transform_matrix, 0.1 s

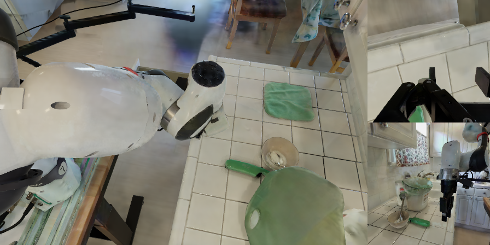R 417 237 126, -1 26 -97, 23 94 25, 58. Camera 427 -226 831, -9 55 -83, 99 16 0
matrix: -0.973 0.233 -0.006 0.417 0.223 0.939 0.261 0.237 0.066 0.253 -0.965 0.126; gripper: 0.058

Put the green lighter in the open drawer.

matrix: -0.978 0.205 0.035 0.451 0.208 0.958 0.199 0.217 0.008 0.202 -0.979 0.115
